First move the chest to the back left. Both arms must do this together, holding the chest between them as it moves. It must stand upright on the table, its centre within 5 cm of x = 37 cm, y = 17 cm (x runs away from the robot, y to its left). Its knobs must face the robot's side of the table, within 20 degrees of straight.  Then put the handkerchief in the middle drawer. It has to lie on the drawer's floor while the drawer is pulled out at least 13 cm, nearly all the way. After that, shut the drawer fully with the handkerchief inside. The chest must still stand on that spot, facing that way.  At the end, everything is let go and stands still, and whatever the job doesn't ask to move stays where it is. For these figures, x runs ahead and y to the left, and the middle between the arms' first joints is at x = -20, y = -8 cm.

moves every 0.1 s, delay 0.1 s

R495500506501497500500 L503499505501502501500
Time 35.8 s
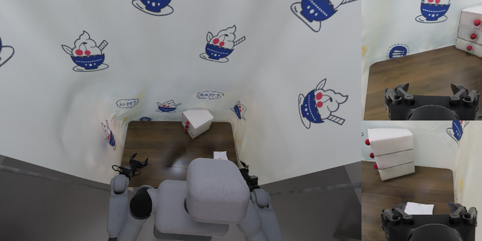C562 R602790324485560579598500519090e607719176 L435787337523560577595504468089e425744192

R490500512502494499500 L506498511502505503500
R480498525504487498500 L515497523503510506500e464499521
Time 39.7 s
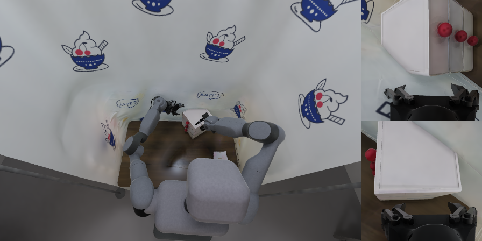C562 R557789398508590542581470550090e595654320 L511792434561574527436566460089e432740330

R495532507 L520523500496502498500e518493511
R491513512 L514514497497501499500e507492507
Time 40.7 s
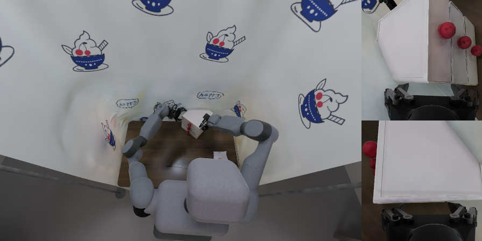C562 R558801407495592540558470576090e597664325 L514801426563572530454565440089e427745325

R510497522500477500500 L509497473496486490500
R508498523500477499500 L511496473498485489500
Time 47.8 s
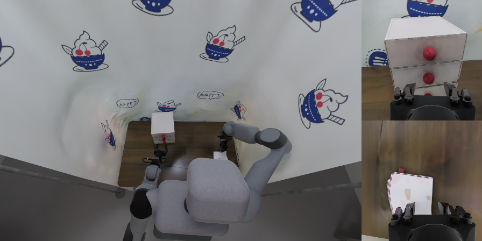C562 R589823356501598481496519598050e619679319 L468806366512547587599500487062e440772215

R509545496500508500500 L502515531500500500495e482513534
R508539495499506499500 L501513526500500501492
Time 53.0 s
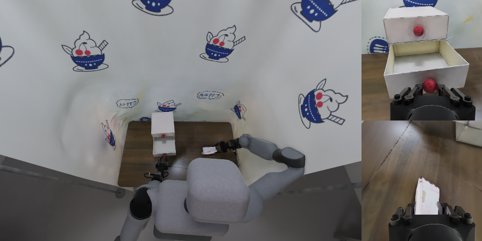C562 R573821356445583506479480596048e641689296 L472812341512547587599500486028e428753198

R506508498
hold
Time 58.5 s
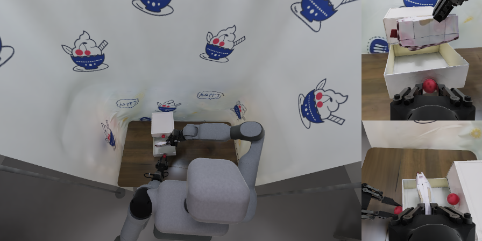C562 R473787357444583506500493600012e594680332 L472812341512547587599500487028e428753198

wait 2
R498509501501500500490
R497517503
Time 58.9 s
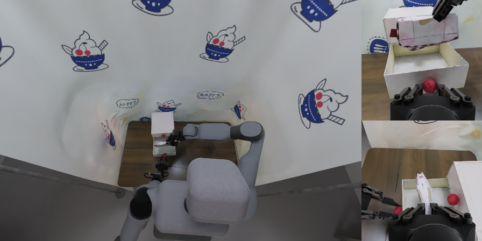C562 R473787358444582506500493600012e594681332 L472812341512547587599500487028e428753198

R496533504501499499490
R495542506502499499490
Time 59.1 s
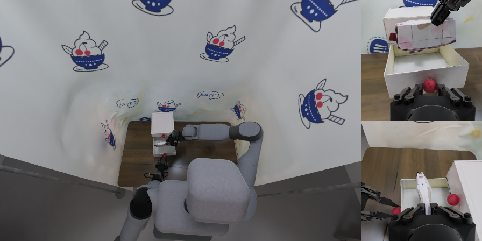C562 R472791359444582507500492600011e593683333 L472812341512547587599500487028e428753198

R495546503
R496544500
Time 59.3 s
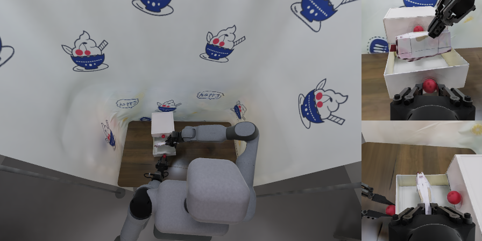C562 R471799360444582508499490599011e590687335 L472812341512547587599500487028e428753198

R499535497498500499490
R501528493496500499490e499526502
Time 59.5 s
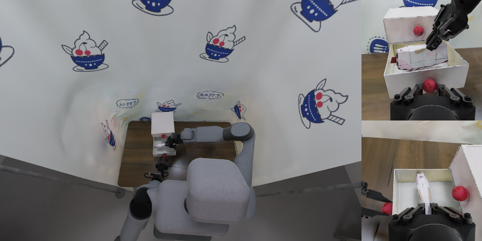C562 R470806360444582508499490600011e587692336 L472812341512547587599500487028e428753198

R501521492496500499490e503524501
R501519492495501500490
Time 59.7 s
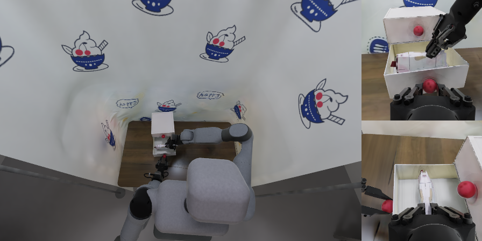C562 R470810359444583506499492600011e587696336 L472812341512547587599500487028e428753198

R504514493497500499490
R505511493
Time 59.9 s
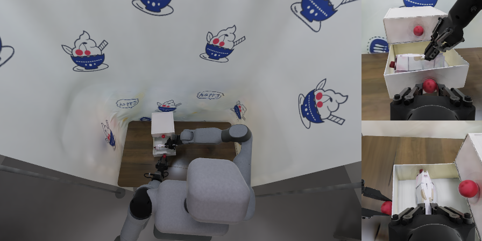C562 R469811359443582505500494600011e587699336 L472812341512547587599500487028e428753198

R506510493
R506510493
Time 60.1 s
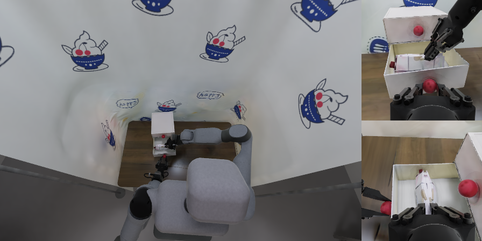C562 R469812359443582505500494600011e587699336 L472812341512547587599500487028e428753198

R506510493
R506510493
R506510493
R506510493
R506510493
R506510493
R506510493
R506510493
R506510493
R503505496499500499532
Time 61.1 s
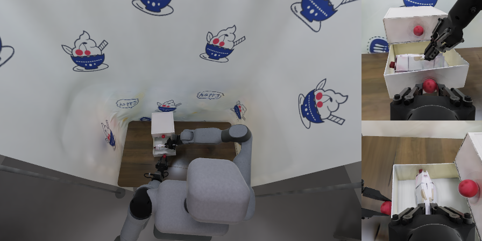C562 R469812359443582505500494600011e587699336 L472812341512547587599500487028e428753198

R500501499500500500532
R501502498500500499526
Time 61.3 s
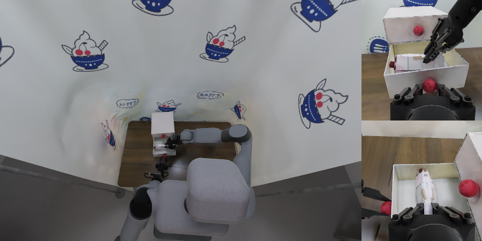C562 R469812359443582505500494600024e587699336 L472812341512547587599500487028e428753198

R501501499500500500508
R506493499
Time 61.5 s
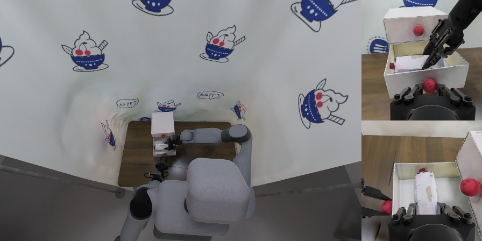C562 R469812359443582505500494600041e588699336 L472812341512547587599500487028e428753198

R511484499
R525467500
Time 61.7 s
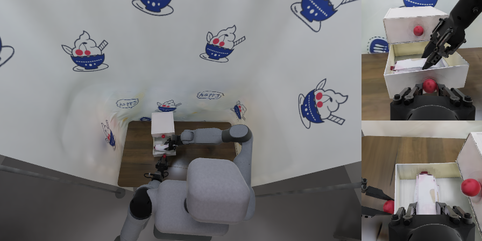C562 R470810358443582504500494600041e589698336 L472812341512547587599500487028e428753198

R536454500e541469486
R545451504
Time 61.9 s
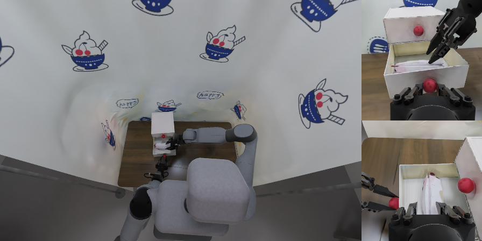C562 R475804357443582504499495600041e595693334 L472812341512547587599500487028e428753198

R549455506
R541469506
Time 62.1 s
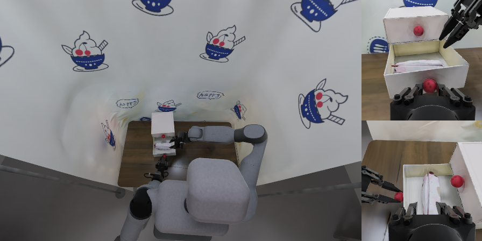C562 R483794357443582504499495600041e603687330 L472812341512547587599500487028e428753198

R531481506
R517492503e509487492
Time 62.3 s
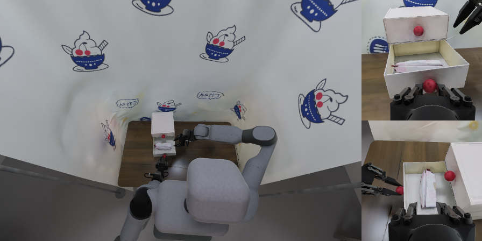C562 R491788358443582504499494600041e610682325 L472812341512547587599500487028e428753198

R507498502e501491497
R502501500
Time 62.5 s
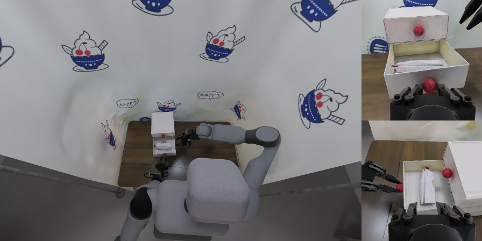C562 R493787358443582505500494600041e612680324 L472812341512547587599500487028e428753198

R501501498
hold
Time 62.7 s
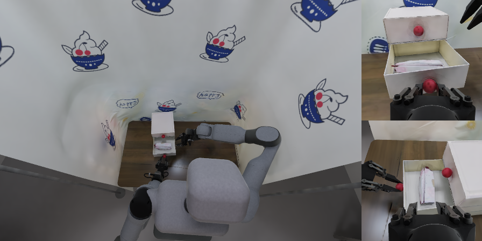C562 R494787358443582505500494600041e612680324 L472812341512547587599500487028e428753198

hold
hold
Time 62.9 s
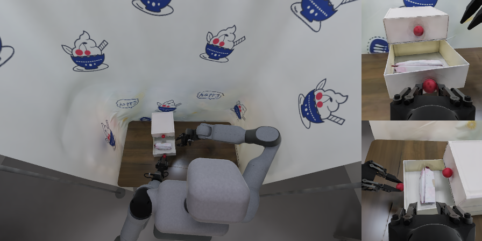C562 R494787358443582505500494600041e612680324 L472812341512547587599500487028e428753198

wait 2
L499500512
L497500523
L495500540
